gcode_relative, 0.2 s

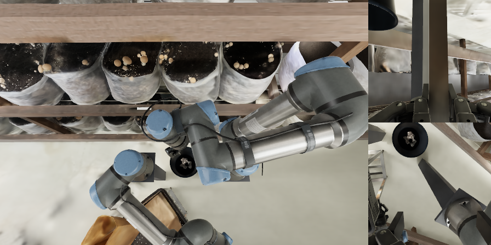R 59 -1 1206, 1 -27 -96, 58 -78 22, 88. L -359 1 525, 71 61 -36, -65 76 0, 24. Camera -103 13 1931, 35 0 -94, -1 -100 0

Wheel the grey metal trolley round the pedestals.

T1 G91 G1 X-2.2 Y0.4 Z-0.1 A-0.2 B0.0 C0.2 S87.6
T2 G91 G1 X0.9 Y-2.1 Z0.0 A0.0 B0.0 C0.0 S0.4
